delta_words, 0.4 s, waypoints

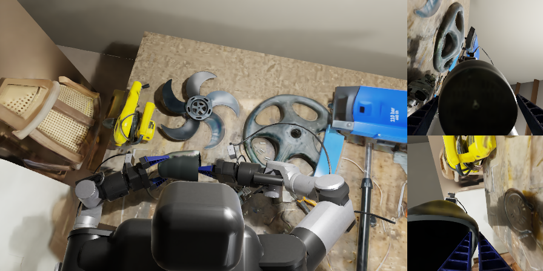R -10 1174 293, -94 25 24, 21 96 -16, 10. L -109 1121 291, 89 10 44, -7 -93 35, 103. Camera 1323, 1 94 34, 100 -1 0

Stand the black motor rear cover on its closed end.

R right 0 tipaway 0 close 10 L left 17 near 7 tipaway 0 open 1
